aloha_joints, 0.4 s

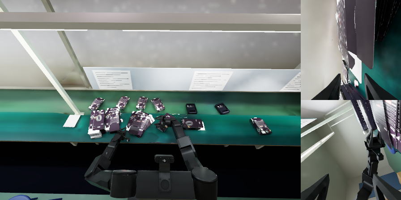R joints -40 3 20 -50 -112 -23 73, 543 22 159, 4 100 0, -44 2 -90, 63. L joints 16 -42 -35 70 -43 6 14, 514 314 48, 87 -41 -27, -27 6 -96, 34. Camera -100 66 1247, 64 0 -77, 1 -100 0
[0.280, -0.727, -0.607, 1.220, -0.750, 0.103, 0.242, 0.34, -0.703, 0.054, 0.346, -0.876, -1.960, -0.407, 1.281, 0.63]

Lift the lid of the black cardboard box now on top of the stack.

[0.296, -0.714, -0.619, 1.202, -0.763, 0.105, 0.246, 0.34, -0.703, 0.055, 0.353, -0.876, -1.965, -0.407, 1.278, 0.64]
